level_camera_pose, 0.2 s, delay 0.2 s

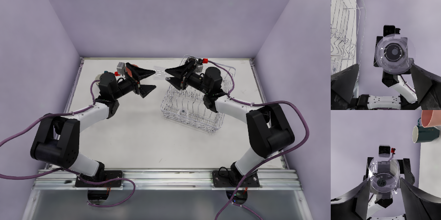R 18 580 502, -81 1 59, 0 100 -1, 49. L -56 597 486, 78 5 63, 1 -100 7, 87. Camera 855, 0 87 49, 100 0 0
R505645375419501559500600499049 L486649372578505563501400507087

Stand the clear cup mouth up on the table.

R505645375419500558500600499006 L489646376577503564500400504088
